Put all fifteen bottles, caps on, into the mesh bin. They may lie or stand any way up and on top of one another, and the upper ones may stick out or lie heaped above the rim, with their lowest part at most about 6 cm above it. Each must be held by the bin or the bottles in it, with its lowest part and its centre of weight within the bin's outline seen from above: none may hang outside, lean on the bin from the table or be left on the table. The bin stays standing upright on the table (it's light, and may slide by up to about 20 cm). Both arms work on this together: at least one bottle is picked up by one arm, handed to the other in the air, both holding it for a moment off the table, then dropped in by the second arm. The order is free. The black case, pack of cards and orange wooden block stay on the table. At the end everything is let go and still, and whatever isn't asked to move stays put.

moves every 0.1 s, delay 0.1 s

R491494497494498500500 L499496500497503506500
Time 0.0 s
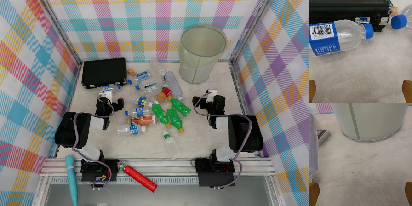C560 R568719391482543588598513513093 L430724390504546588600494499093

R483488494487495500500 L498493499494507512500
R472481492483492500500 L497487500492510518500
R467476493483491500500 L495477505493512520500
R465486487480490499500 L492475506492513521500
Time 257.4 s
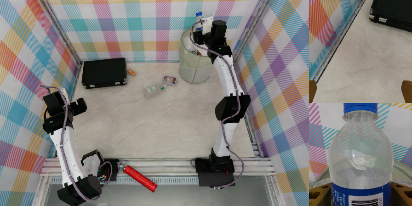C560 R560646449487528595597485518054 L394676351470570565591500542092

R544511505503514504490
R539507503503513503490
R534495500506511502490
R527477499510509501490
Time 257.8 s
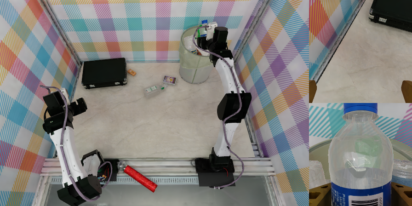C560 R567659450492535593599489513054 L394676351470570565591500542092

R524476498509508501490
R523477497508508500490
R523480496507508500490
R523482495506508500490
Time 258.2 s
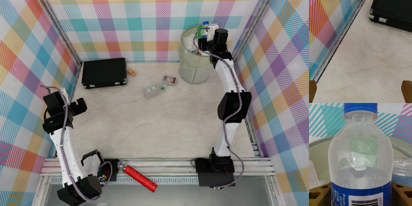C560 R568660451493533594599490511054 L394676351470570565591500542092

R523484494505508500490
R524487494503508499490
R524490494502508499490
R524492494502508499490
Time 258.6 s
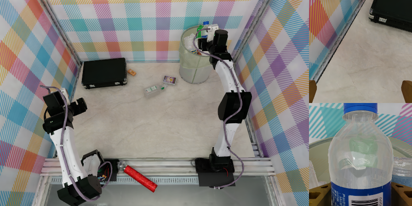C560 R568660451493531595599490511054 L394676351470570565591500542092

R524492494502508499528
R524492494501508499528
R524491495501508499521
R522483495503508499500
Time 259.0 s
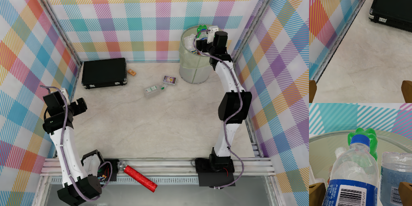C560 R569663451494533594599490510080 L394676351470570565591500542092

R520482496504507499500
R520482496504507499500
R517482496503506499500
R513482496503505499500
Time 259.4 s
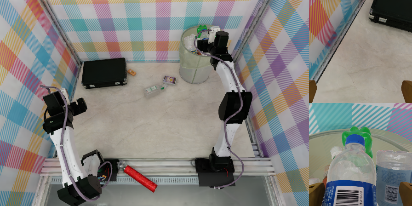C560 R573663451498533594599490506080 L394676351470570565591500542092

R506483496503503499500
R501483496503501500500
R498484496503499500500
R497488497
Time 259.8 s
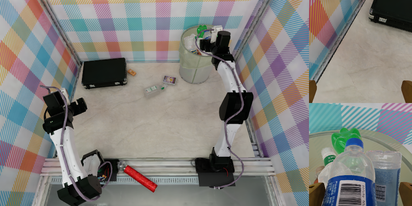C560 R575660450501531595599489503080 L394676351470570565591500542092

R497493499
R497498501
R497500501
R497500501
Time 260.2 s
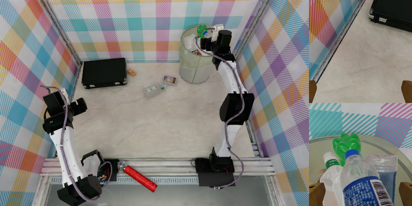C560 R575658450501530595599489502080 L394676351470570565591500542092

R498500501
R498500501
hold
R499501501
R499502501
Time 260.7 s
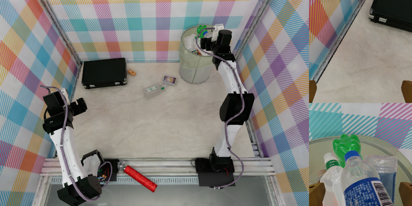C560 R575658450501530595599489503080 L394676351470570565591500542092

R499502501
R499502501
R499502501
R499503501
R499503501
R500503501
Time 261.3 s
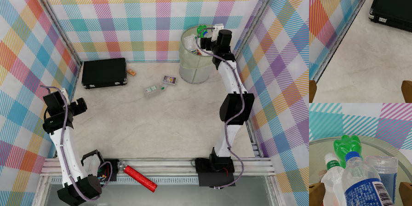C560 R574658449500530595599489503080 L394676351470570565591500542092

R500503501
R500503501
R500502501
R500502501
R500502501
R500503501
R500503501
R500503501
R495496489494497495500
R490489477489494490500
R480485469486489487500
R471484464484486486500
R463489461484484486500
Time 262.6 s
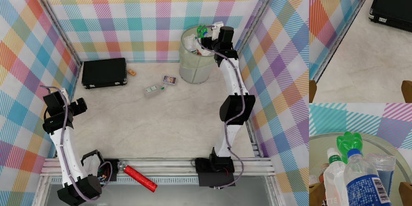C560 R573654445498539592598481510080 L394676351470570565591500542092

R455493461485482486500
R454502462485481486500
R456505463486481486500
R458507466488481486500
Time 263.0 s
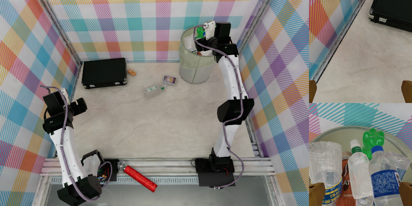C560 R558650435487551585590470531080 L394676351470570565591500542092

R458511469489480486500
R457517472490479487500
R457520473492479487500
R458525476493479487500
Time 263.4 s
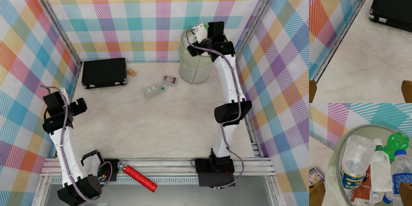C560 R548651428479558579580463548080 L394676351470570565591500542092

R459527476494478487500
R461528475494478487500
R462525474496478488500
R463523473498478488505
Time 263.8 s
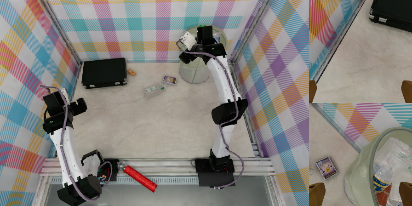C560 R535662423471567569561458567081 L394676351470570565591500542092

R464523473499478489505
R465520476500479490500
R465518479502479491500
R465518481503479492500
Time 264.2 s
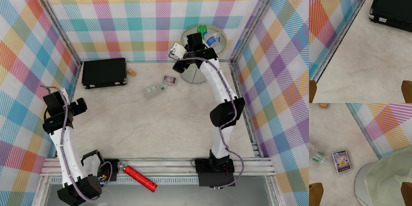C560 R526671417467573560545456578085 L394676351470570565591500542092

R465520482502478492500
R465520483502478493500
R465521484502479493500
R465531484500479492500
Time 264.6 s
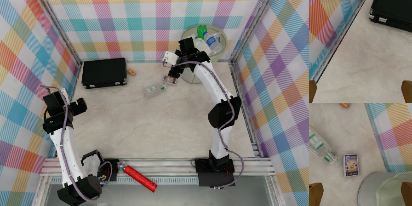C560 R516677412461575553523452585085 L394676351470570565591500542092

R465538484498479492500
R465543486497479492500
R465549487495479491500
R465553486494479491500
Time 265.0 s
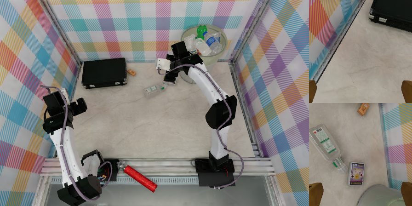C560 R508683408458578546505452587085 L394676351470570565591500542092

R465551484493479491500
R474536487495484493500
R477529487495485494500
R480525486495486494500
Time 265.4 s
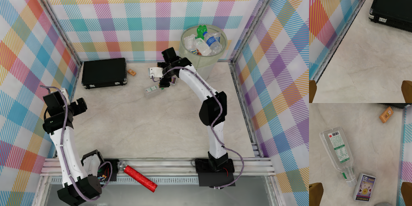C560 R500694407457583536487455588085 L394676351470570565591500542092

R480527485494486494500
R485527483493489495500
R487528483491490494500
R489526484491491494500
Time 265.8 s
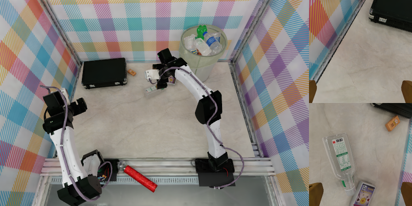C560 R495698406457584532478456587085 L394676351470570565591500542092

R489525486492491495500
R491527483491492495500
R491526482491492495500
R491523483492492495500
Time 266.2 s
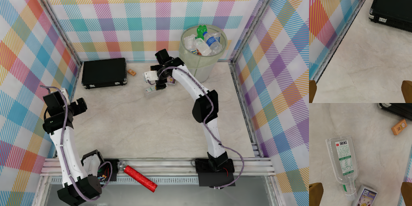C560 R494701406457586528473459587085 L394676351470570565591500542092

R491523484492492495500
R492523483492493495500
R494521484492494496500
R496520483492495496500
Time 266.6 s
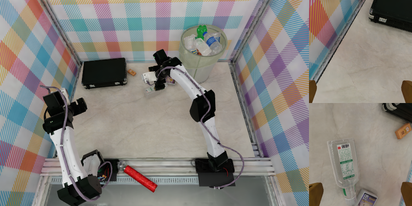C560 R492703405458587525468460586085 L394676351470570565591500542092

R496517485493496497500
R496516485493497497500
R496516486493497497500
R496516486493497497500
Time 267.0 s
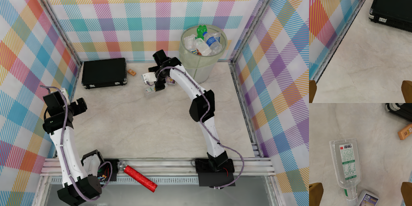C560 R492703405459588524468461586085 L394676351470570565591500542092

R497515487494497498500
R499510491496498498500
R501505495
R502505497
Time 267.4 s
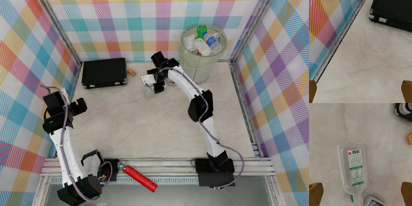C560 R491706402459589519465465587085 L394676351470570565591500542092

R502504498
R501504499
R501502499
hold
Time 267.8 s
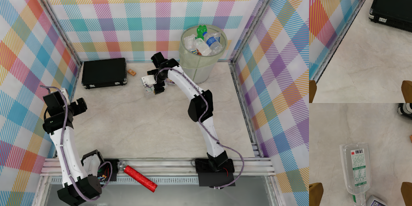C560 R491707401460590518464466587085 L394676351470570565591500542092

hold
hold
hold
R500498501
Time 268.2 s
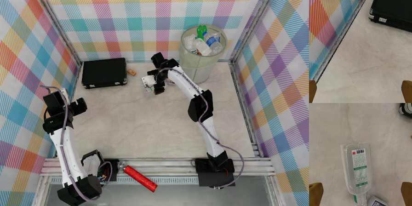C560 R491707401460590518464467587085 L394676351470570565591500542092

R496512502499499500500
R491525502498497499500
R487538503497496498500
R483547504497495498500
R485532505499496500500
R485522508502497502500
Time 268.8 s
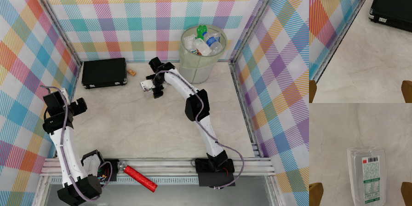C560 R489722399465593509459476588085 L394676351470570565591500542092

R485514511504498504500
R485516512504498504500
R488516509503498502500
R489519507
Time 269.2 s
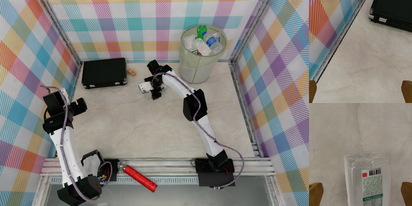C560 R487726401463592510458473587085 L394676351470570565591500542092

R490516507
R490513507502499502500
R491512507502499502500
R492512507
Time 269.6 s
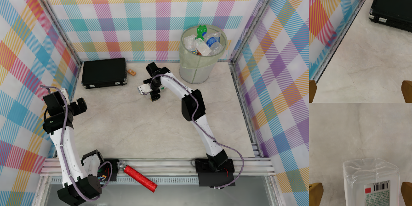C560 R485730401463593509457474587085 L394676351470570565591500542092

R492511507502499502500
R491510507503499502500
R491509507503499502500
R492507506503499502477
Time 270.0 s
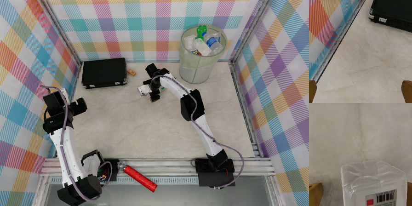C560 R484732402463592510457473586085 L394676351470570565591500542092

R494507505502499502477
R495507504501500502488
R496507504
R496506504
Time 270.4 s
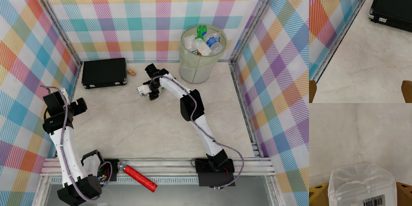C560 R483732402462592511457472586064 L394676351470570565591500542092

R496506504
R497506503501500501466
R498506503501500500466
R499506502500500499469
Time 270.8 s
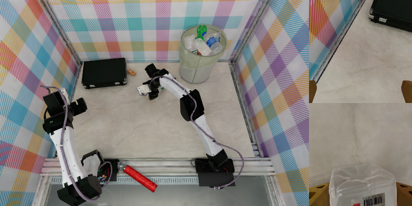C560 R482732403460591512457470585061 L394676351470570565591500542092

R501506500499500499469
R501506500499500499469
R502506499
R502506499
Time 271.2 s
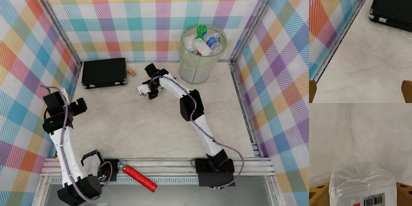C560 R482732403460591512457470585061 L394676351470570565591500542092

R502506499
R502506499
R502506499
R502506499
R502506499
R502506499
R502484499502500501490
R502463499506500504490
R506440498509504507490
R510418498511508510490
R507419501511508509490
R501424510512507510490
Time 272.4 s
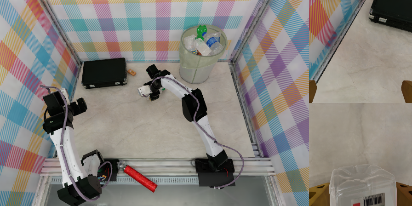C560 R485726400459590513460469586061 L394676351470570565591500542092

R506417512514508511490
R515411509514511512490
R514417507513510511490
R510425509513508510490
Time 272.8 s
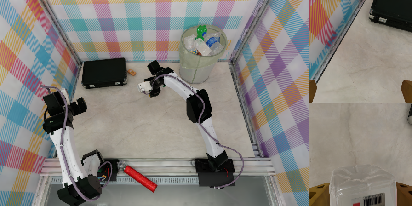C560 R485712400453586521466460585061 L394676351470570565591500542092

R516418514515510511490
R525413513515513512490
R524420512514512510490
R519427511513510509490
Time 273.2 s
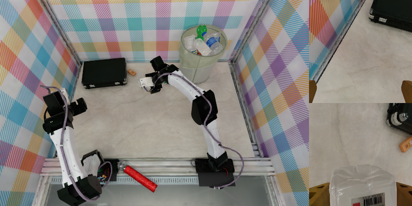C560 R487703401450582528472455585061 L394676351470570565591500542092

R521420513515511511490
R527411513516514513490
R526416513516513512490
R522425510515511510490
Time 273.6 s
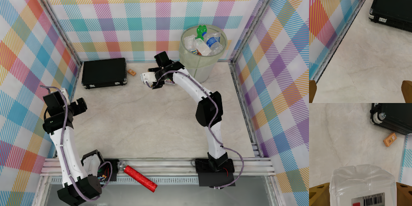C560 R491692404447577536481448583061 L394676351470570565591500542092

R525420511516513512490
R531413513516516514490
R530420512515514512490
R526427509514512510490
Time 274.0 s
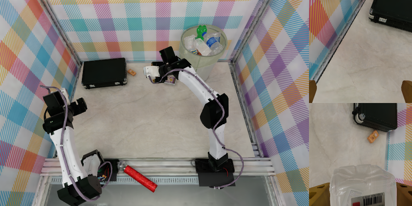C560 R495682406446571544491443581061 L394676351470570565591500542092

R528417511516514512490
R523425508515512511490
R521427507515510510490
R519430505515508509490
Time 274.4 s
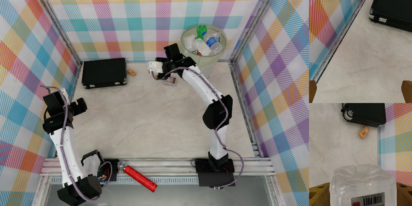C560 R498677408446569548497441581061 L394676351470570565591500542092

R526412509518512513490
R525415508518512513490
R524416507518511512490
R519424503517509510490
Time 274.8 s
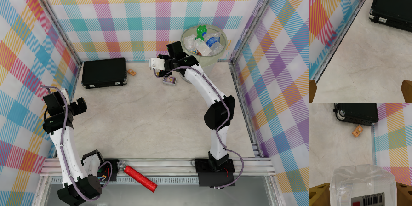C560 R500673410446565553503439579060 L394676351470570565591500542092

R526412507519512513490
R526417507518512512490
R525419506517511511490
R521425502516509510490
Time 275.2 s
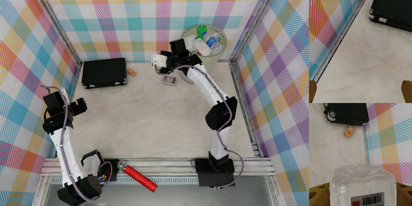C560 R503667413446561558510437577060 L394676351470570565591500542092

R529411505519513514490
R528416504518512513490
R527418503518511512490
R522423499517509510490
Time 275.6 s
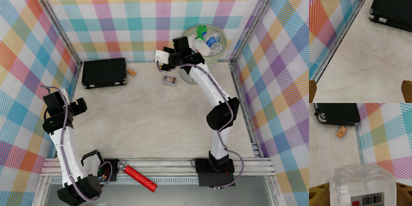C560 R505663415447558562516435575060 L394676351470570565591500542092

R518429496516507508490
R528414503518512513490
R528415503518512513490
R526423500517510511490
